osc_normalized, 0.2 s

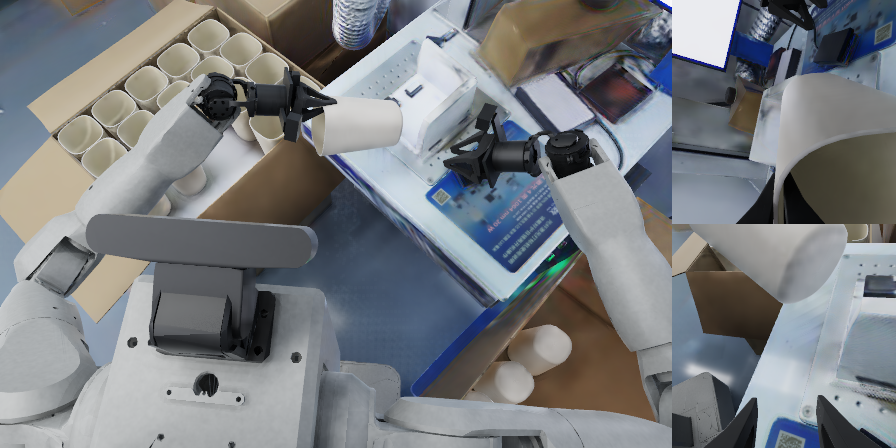R 523 -274 134, 23 83 -51, 90 -38 -20, 36. L 581 -30 201, 22 -93 -29, -44 17 -88, 4. Camera 34 -129 950, 37 8 -93, 10 -99 -4

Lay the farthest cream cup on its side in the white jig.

[0.080, -0.132, -0.096, -0.186, -0.062, -0.090, 0.58, 0.114, -0.103, -0.035, 0.066, -0.110, 0.186, 1.00]
